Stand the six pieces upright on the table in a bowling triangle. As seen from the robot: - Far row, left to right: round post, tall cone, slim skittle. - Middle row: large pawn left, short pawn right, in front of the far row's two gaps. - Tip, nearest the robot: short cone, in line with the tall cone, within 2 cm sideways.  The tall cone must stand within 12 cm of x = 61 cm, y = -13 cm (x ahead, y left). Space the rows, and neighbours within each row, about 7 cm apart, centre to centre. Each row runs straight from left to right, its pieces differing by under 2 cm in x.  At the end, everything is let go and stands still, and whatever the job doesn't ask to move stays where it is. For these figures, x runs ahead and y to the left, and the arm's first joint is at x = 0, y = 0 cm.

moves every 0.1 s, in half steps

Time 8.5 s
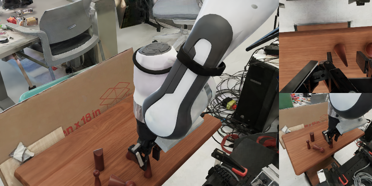C536 R508664396499600500431500428047e568509356

R486544510
R484528510500500498460
R486520510500500498460
R485516508500500498460
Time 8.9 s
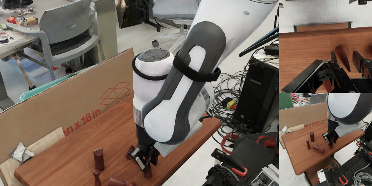C536 R507667396499600500431500428030e565511357

R487514507500498498465
R493498504500498498474
R496484501500498498485
R498450500500498498486
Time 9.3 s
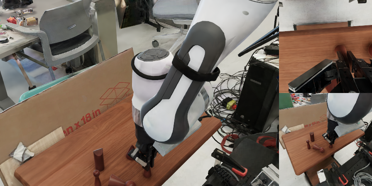C536 R506666397499600500431499428014e566511357

R500418500500500498486
R503402497499500496486
R507398494
R510426491
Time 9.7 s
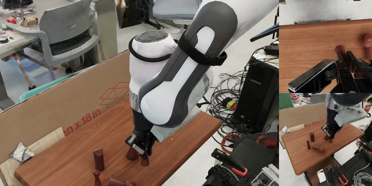C536 R505655398498600501431500428014e572507353

R514456489
R518482488
R518496488
R513498493
